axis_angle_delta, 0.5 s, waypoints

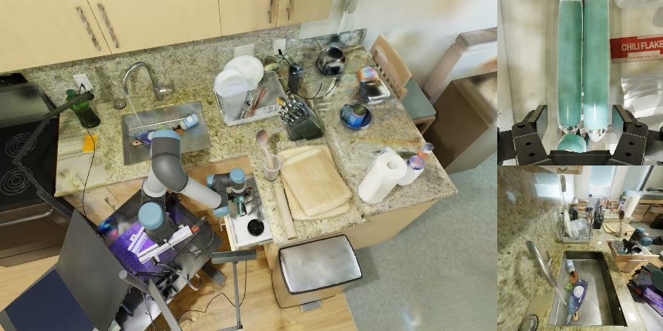R 414 -192 -90, -1 0 -100, 81 -58 -1, 58. Camera -133 -725 1592, 39 32 -86, 64 -77 0

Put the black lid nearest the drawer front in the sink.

position: 0.0 -0.1 6.5; rotation: -0.55 -0.84 0.00 0.3; gripper: 3.0
